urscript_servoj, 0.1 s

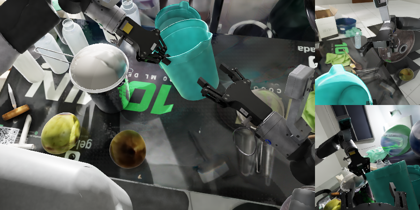R joints -28 35 26 -112 52 19 59, 365 -217 353, 57 82 1, 78 -54 -32, 69. L joints -53 22 53 -80 -25 26 -71, 411 -101 316, -21 -84 -51, -97 22 3, 5. Camera 46 -194 864, 40 15 -90, 23 -97 -6
servoj([-0.4943, 0.6102, 0.4508, -1.9514, 0.9012, 0.3343, 1.0218]) # right
rq_move(4) # right
servoj([-0.9243, 0.3897, 0.9285, -1.4041, -0.4313, 0.4557, -1.2313]) # left
rq_move(237) # left

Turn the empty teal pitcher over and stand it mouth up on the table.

rq_move(0) # right
servoj([-0.9633, 0.4275, 1.0725, -1.4747, -0.2765, 0.3894, -1.2818]) # left
rq_move(255) # left
